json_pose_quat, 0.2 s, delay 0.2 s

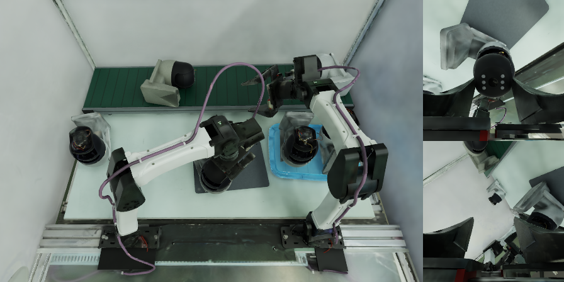R 389 -98 275, 39 77 -51, -52 -28 -81, 86. L 188 -5 185, 31 -8 -95, -70 -70 -17, 73. Camera -175 8 951, 51 2 -86, 1 -100 -2
{"right": {"position": [0.389, -0.098, 0.275], "rotation": [0.494, -0.799, 0.342, -0.030], "gripper": 0.086}, "left": {"position": [0.188, -0.005, 0.185], "rotation": [0.024, -0.907, 0.390, -0.158], "gripper": 0.073}}

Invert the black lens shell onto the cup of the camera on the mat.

{"right": {"position": [0.390, -0.098, 0.275], "gripper": 0.087}, "left": {"position": [0.187, -0.005, 0.186], "rotation": [0.020, -0.909, 0.384, -0.159], "gripper": 0.032}}
